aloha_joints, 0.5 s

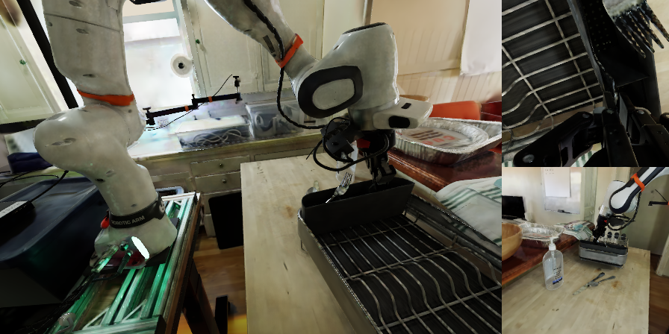R joints -2 16 -5 -125 9 157 1, 624 -73 172, 27 2 -96, 26 96 9, 8. Camera 290 -451 453, 5 90 -43, 99 -11 -11
[-0.043, 0.272, -0.079, -2.183, 0.157, 2.744, 0.019, 0.09]

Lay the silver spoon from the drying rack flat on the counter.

[-0.026, 0.229, -0.093, -2.089, 0.118, 2.608, 0.065, 0.00]
